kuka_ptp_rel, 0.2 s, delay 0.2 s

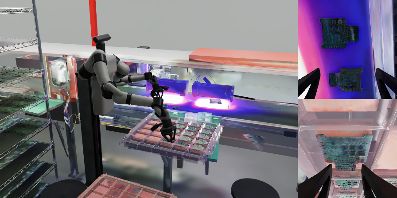R joints -42 32 -36 -71 -89 -57 -40, 559 -231 63, 31 -3 -95, 9 100 -1, 42. L joints 41 47 49 -142 -17 82 -79, 262 441 51, 26 -4 -96, -15 -99 0, 81. Camera 909 -1596 833, -32 88 -34, 94 34 0

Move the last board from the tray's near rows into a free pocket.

R: PTP_REL {A1 -0.55, A2 3.42, A3 -3.29, A4 -8.21, A5 9.89, A6 3.80, A7 -8.67}
R: GRIP(43.2)
L: GRIP(81.0)
